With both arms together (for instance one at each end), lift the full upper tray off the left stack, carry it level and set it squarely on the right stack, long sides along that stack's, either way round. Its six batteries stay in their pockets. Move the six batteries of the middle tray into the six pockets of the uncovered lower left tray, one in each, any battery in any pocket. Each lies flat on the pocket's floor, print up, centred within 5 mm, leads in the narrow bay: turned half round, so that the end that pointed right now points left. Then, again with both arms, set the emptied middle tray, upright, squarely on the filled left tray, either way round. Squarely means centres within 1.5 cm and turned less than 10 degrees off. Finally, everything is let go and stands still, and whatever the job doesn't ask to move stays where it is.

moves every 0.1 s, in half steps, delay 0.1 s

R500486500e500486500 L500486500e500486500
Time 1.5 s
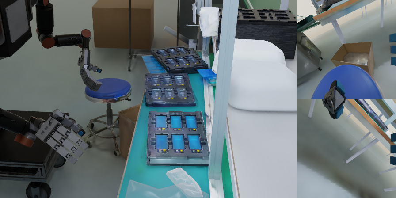C528 R426732585571570509494494600142e324703596 L421759817590539519517509402144e336708839 E500536

R500472500e500472500 L500472500e500472500
R500464500e500464500 L500464500e500464500
R500464500e500464500 L500464500e500464500
R500464500e500464500 L500464500e500464500
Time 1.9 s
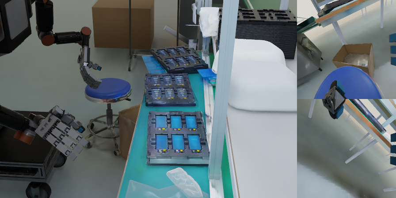C528 R426727585571570509494494600142e324698596 L421754817590539519517509402144e336704839 E500536

R500464500e500464500 L500464500e500464500
R500464500e500464500 L500464500e500464500
R500464500e500464500 L500464500e500464500
R500464500e500464500 L500464500e500464500
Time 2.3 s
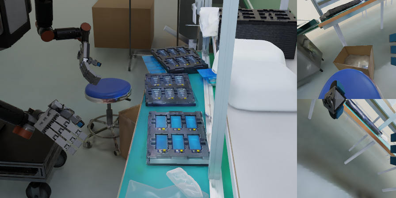C528 R426720585571570509494494600142e324691596 L421747817590539519517509402144e336697839 E500536

R500464500e500464500 L500464500e500464500
R500464500e500464500 L500464500e500464500
R500464500e500464500 L500464500e500464500
R500464500e500464500 L500464500e500464500
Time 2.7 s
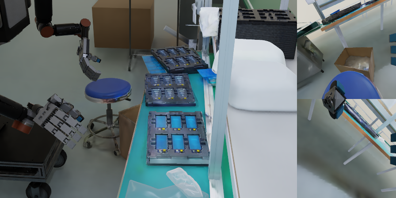C528 R426713585571570509494494600142e324684596 L421740817590539519517509402144e336690839 E500536

R500464500e500464500 L500464500e500464500
R500464500e500464500 L500464500e500464500
R500464500e500464500 L500464500e500464500
R500464500e500464500 L500464500e500464500
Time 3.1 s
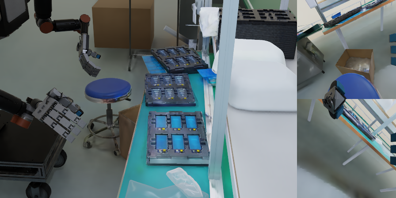C528 R426706585571570509494494600142e324677596 L421733817590539519517509402144e336683839 E500536

R500464500e500464500 L500464500e500464500
R500472500e500472500 L500472500e500472500
R500486500e500486500 L500486500e500486500
Re500492504 Le500492500
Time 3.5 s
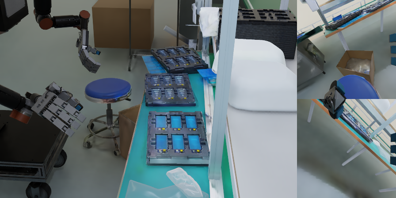C528 R426700585571570509494494600142e324672596 L421727817590539519517509402144e336677839 E500536

Re502492504 Le500492500
Re502492504 Le500492498
Re502492504 Le500492498
hold
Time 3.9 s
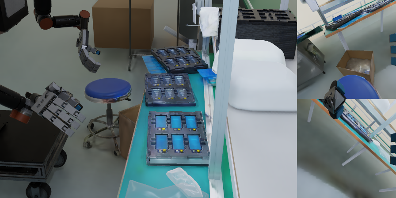C528 R426700585571570509494494600142e324672596 L421727817590539519517509402144e337677839 E500536

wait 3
R505500506500498502500 L508500495506504495500
R509502513501498506500 L515504489511510491500
R518504522503496510500 L526504478521520484496
R525504532503492512500 L535504471528528477500
R528504542503490516500 L543496462535536471500
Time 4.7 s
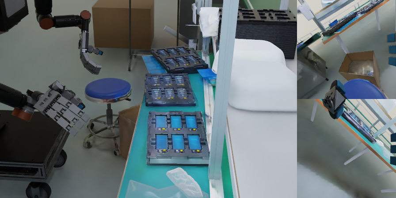C528 R429701588567574511491492599142e325671596 L425728813595528513508519402137e338677839 E500536

R530504547504488518500 L546490458541542468500
R529500550503486516500 L542480456541546466500
R525500550501486516500 L536472455539546466500
R520498548499488516500 L530464455539546466494
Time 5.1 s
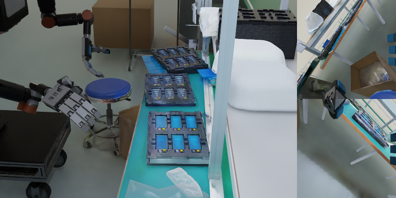C528 R435702598555582519483489598142e328671596 L434725804599504486486548414137e343675840 E500536

R518494549499488514500 L528458455539548466494
R515494551501486514500 L522452456537550466500
R513494551499486514500 L520448454537550466500
R513492549497486512500 L518448454539550466500
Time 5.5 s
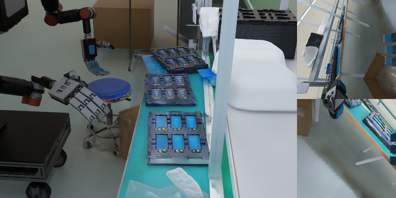C528 R438701609542588523475487596141e331670597 L439716794586489449474576440129e349672843 E500536

R511492549499484512500 L514446453539550468500
R508492547499484512495 L512446455539548468495e549468526
R506490546497486510495 L512448455539548468495e553464525
R506490548495486511500 L508452455539550470500
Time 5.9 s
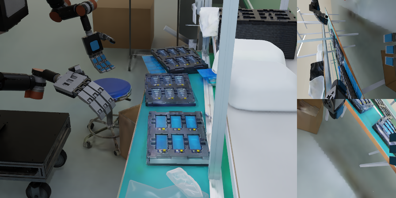C528 R440700619531592525466486593137e333669597 L442705784558491419479595475127e357667847 E500536

R504492548495484511500 L508452457539550470500
R504492546497484510500 L508456459541548470500
R504492546497484508500 L510460459541548470500
R502492546495484509500 L510466459541548470495e555452505
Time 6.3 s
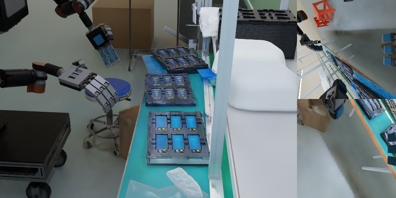C528 R441699629520595525456486589135e336668599 L444696775523511403498599511124e367660848 E500536

R502494544493484509500 L512472461543546470495e555448503
R504494544495484509500 L515478465545546470500
R502496544495484509500 L517482464543544470500
R502496544493484507500 L521490468545544470500
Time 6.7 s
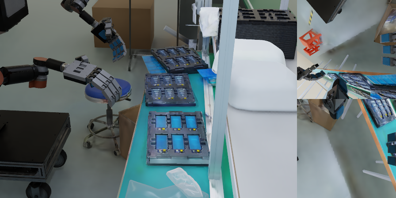C528 R442698639511597522446487583135e338667600 L446691767494541409529588538118e376651847 E500536

R502498542493482507500 L523496470547544470500e537462485
R502498540493482507500 L528502471547540470496e534462481
R504500540493484507500 L532506473547540468500
R504502540492484505500 L536512473547540468500
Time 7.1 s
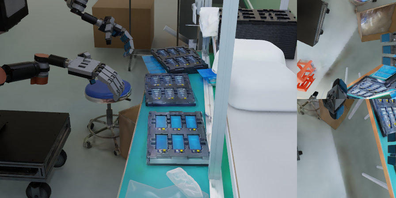C528 R442698648503598517437489576135e341665601 L452691761482573435562560551116e383645843 E500536

R501502538492482505500 L538516474549538467500
R501504536492482505500 L542518476549536467500
R503504536492484505500 L544522476549534467500
R503504532492486503496 L540522478543530470495
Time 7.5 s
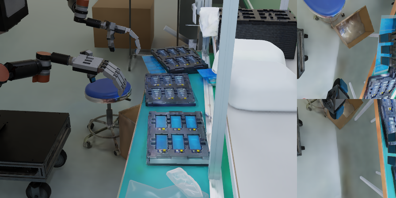C528 R442699656497599511427490568135e344664602 L461695756490595472586523545114e386642837 E500536

R503504528492488503500 L534518481536526475495
R502504518494490503500e516488499 L525512488527516484500
R501500512498494500500e514490495 L515508493517510488500
R502500504 L508504495507506493500
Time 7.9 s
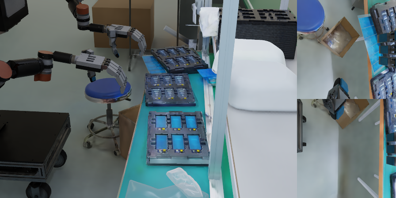C528 R443700661495600507422492562132e346662603 L467699753503600496594498533108e387641830 E500536

hold
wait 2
B505498504
B509496509
B514494514
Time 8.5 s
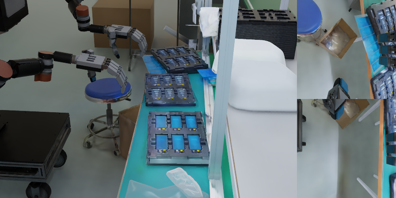C528 R443700662495600506422492562132e348661603 L468699752505600498595496531108e387641829 E500536

B517492517
B519491519
B519491519
B520491520
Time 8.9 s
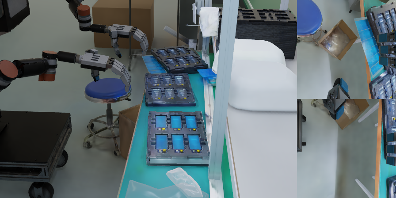C528 R448700664495600506420492560132e354661603 L470699755505600498594496534108e387641830 E500536

B519491520
B519491520
B519491521
B519491521
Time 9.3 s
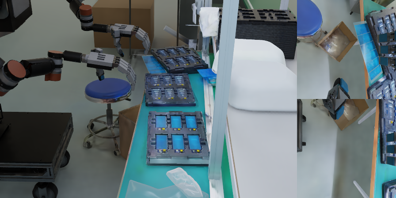C528 R454700667495600506418492557132e362661603 L473699759505600498593496537108e388641831 E500536

B519491521
B519490521
B519490521
B519490521
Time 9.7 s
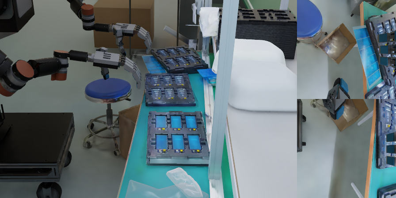C528 R460700670494600506416492554132e370661603 L476699763505600499592496540108e388641832 E500536

B519490521
B519491521
B519491521
B519491520
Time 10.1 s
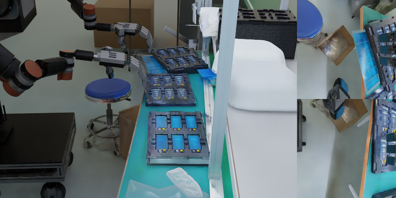C528 R466700673494600505414492551132e378661603 L479699766505600499590496543108e388641832 E500536

B519491520
B519490520
B519490520
B519490521
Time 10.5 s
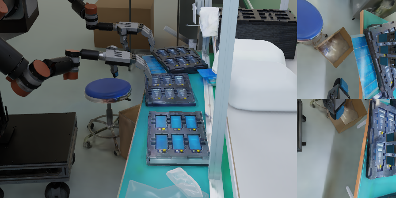C528 R472700677494600505413492548132e387661604 L481699770505600499589496546108e389641833 E500536

B519491521
B519491521
B519491521
B519491521
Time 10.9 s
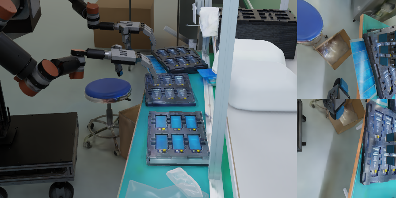C528 R477700681494600505411492545132e395661605 L483699775505600499587496549108e389641834 E500536

B519490521
B519490521
B519490520
B519490520
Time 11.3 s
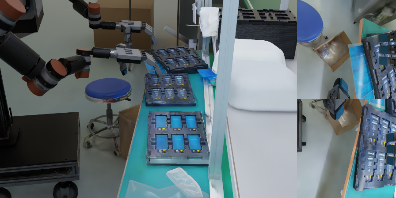C528 R483700685494600505410492542132e403661606 L486699779505600499585496552108e389641835 E500536

B519491520
B519491521
B518491521
B518490521
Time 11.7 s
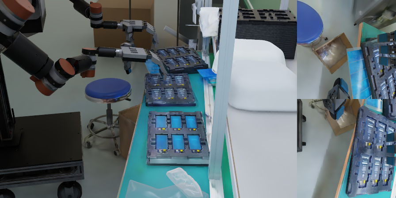C528 R488700689494600505408492539132e411661607 L488699783505600500583496555108e389641836 E500536

B518490521
B519490521
B519490521
B519491521
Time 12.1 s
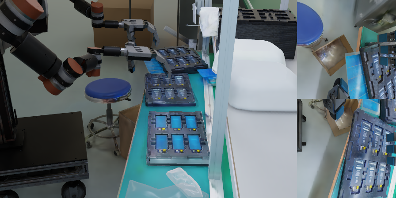C528 R493700693493600504407492536132e419661609 L490699787505600500581496558108e389641836 E500536

B519491521
B518491520
B518490520
B518490521
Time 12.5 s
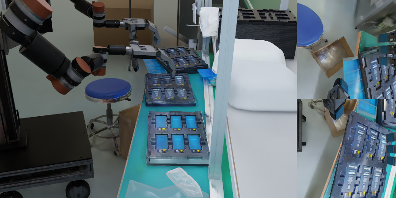C528 R498700698493600504406492532132e427661611 L491699792505600500579496561108e389641837 E500536

B518490521
B519490521
B519491521
B519491520
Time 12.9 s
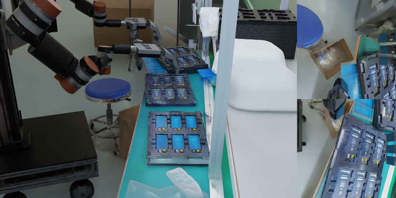C528 R503700703493600504405492529132e435661613 L493699796505600500577496564108e389641838 E500536

B519491520
B518490521
B518490521
B518490521
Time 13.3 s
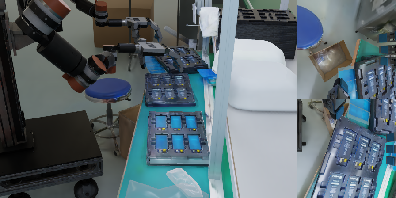C528 R508700708493600504404492526132e443661616 L494699801505600500575496566108e390641839 E500536

B518490521
B519491521
B519491521
B519491520
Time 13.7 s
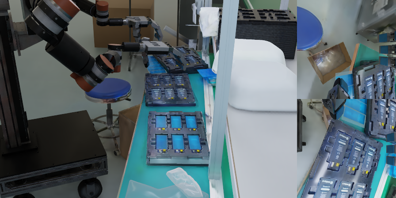C528 R512700713493600503403492522132e451661618 L496699805505600500572496569108e389641840 E500536

B519491520
B514493516
B509495511
B505497507
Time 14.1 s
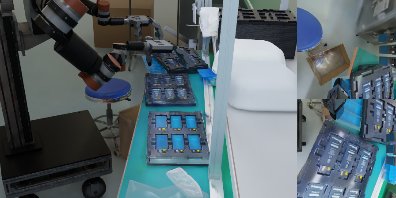C528 R516700717493600503402492519132e457661621 L497699809505600501570496571108e389641840 E500536

hold
hold
hold
hold
